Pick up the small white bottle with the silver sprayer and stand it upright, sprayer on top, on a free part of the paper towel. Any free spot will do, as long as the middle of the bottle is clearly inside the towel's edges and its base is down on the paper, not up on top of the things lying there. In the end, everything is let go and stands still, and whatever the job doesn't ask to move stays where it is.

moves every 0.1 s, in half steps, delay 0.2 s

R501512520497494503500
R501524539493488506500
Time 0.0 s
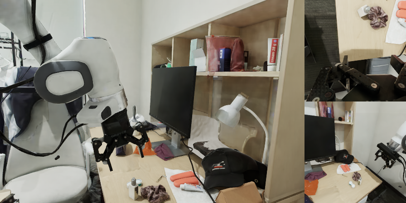C508 R486566376521596518589473536088e390435324

R503538563490480509500
R506548579486476510500
R512548577486476511500
R515552579484476512500
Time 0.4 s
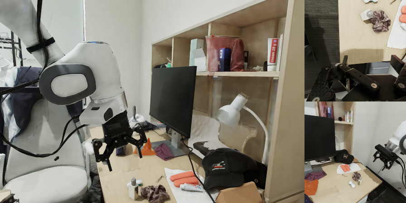C508 R484569382518597517587477543088e393436328

R517554580484474512500
R516550574486476511500
R514552577486474511500
R514554575487476513500
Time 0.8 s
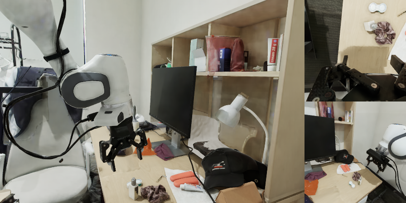C508 R484576391512599512583483553088e401437337

R513550573487476513500
R515538554490482511500
R513534546492486508500
R511528538494486508500
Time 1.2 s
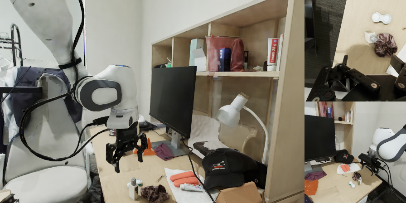C508 R484583401506600506577491563088e408441347

R508526535494486508500
R508522533495488505500
R507518529495490505500
R506516525495490505500
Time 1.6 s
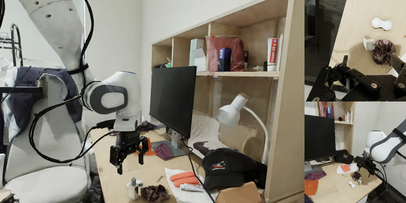C508 R485588406503600503574495567088e413444352

R507514523495490505500
R507512523497490505500
R507512521497492505500
R506508517497492505500
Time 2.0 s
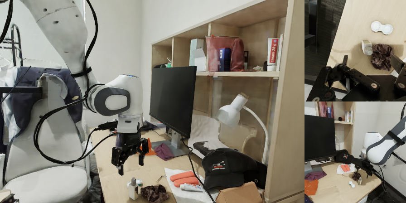C508 R485590409502600501571498570088e415447356

R505504513497494503500
R505502511
R504498507
R503498505
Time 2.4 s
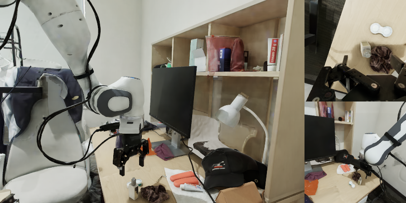C508 R485592411501600500570499571088e416448357

R505498505
R505498503
R503500503
R502500501
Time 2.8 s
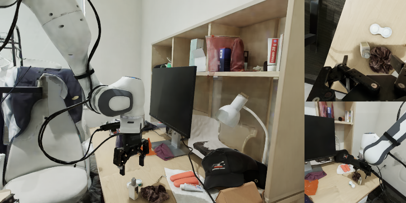C508 R486592411500600500569500572088e416448358

hold
hold
hold
hold
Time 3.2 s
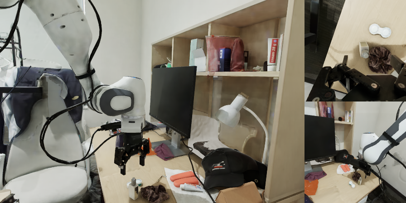C508 R486592412500600499569500573088e417448358

R501522496500498502473
R503544493500496502473
R504572493502496500477
R509590496502496500487
R510588500
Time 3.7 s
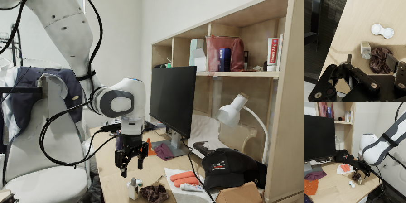C508 R485594411499600498567502574070e418450359

R509578504
R510556508506502499500
R511536510506502499500
R511518510507502496500
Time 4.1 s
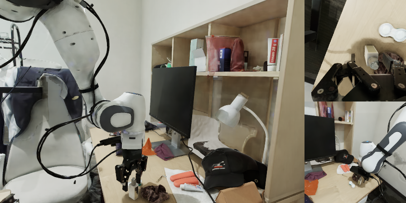C508 R485606409499600497566503575061e423455364

R510508508507504496500
R508504506505504497500
R507502504506504499500
R505502505506504499460
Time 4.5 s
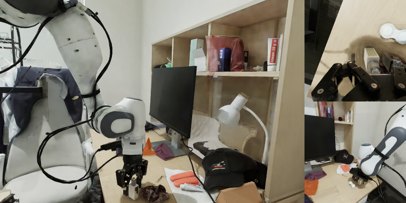C508 R486610410499600497565503576061e425458366

R505502505506504499460
R505502505506502499460
R505502505506502499460
R505502503504502499462
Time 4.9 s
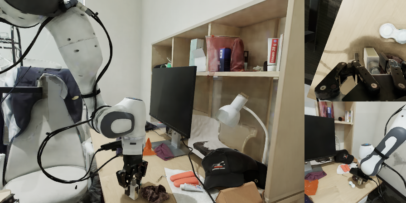C508 R486610410499600498566502575043e425458366

R502502501501502498472
R502502500501500498477
R500502500502500500477
R498502499500500500477
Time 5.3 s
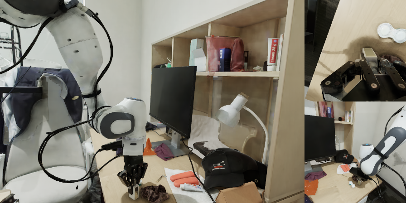C508 R487610410500600500566501575023e426458366

R497502497
R497502497
R497502497
R497502497
R497482497
R497462497
R522430497
R544396494
R571400489
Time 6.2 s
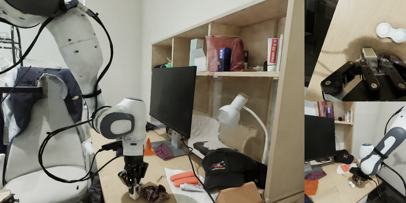C508 R487610411500600500567500575023e426457365

R589416485
R593444484
R595468484
R598484489
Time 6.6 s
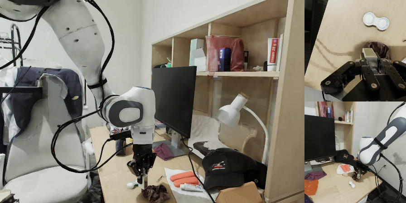C508 R497599411501600502567498574023e425455362

R599494493494498501490
R604498496
R606498495
R606496497
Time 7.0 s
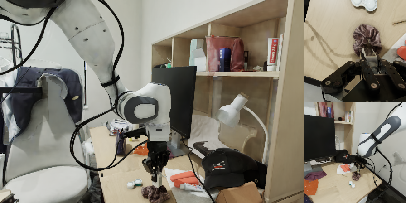C508 R510596409501600502567498574023e430458361

R608498497
R606502497
R598504499
R576504500
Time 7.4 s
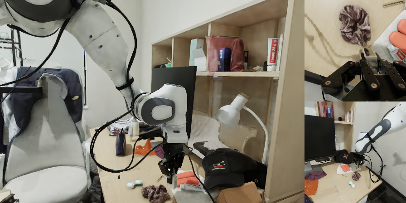C508 R526597407501600501567498574023e437465362

R556514503
R538520505
R528522506
R524520507
